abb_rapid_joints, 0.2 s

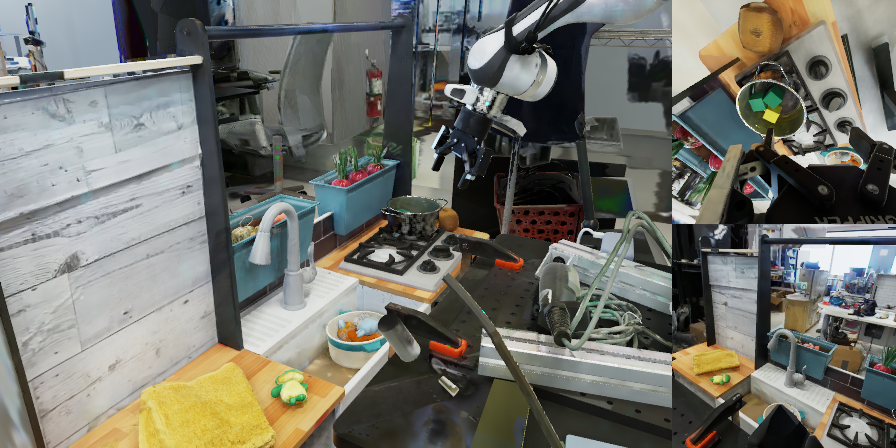R joints -81 64 42 -90 -28 142 -102, 536 -458 279, 29 19 -94, -88 43 -19, 90. Camera 80 676 646, 52 -77 -37, -83 -56 0
MoveAbsJ [-80.9,63.7,42.1,-89.6,-28.1,142.2,-102.1], vmax, fine, tool0;
g_MoveTo 90.0;

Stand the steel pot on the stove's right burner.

MoveAbsJ [-82.0,62.1,42.8,-91.5,-27.1,140.5,-102.3], vmax, fine, tool0;
g_MoveTo 89.6;
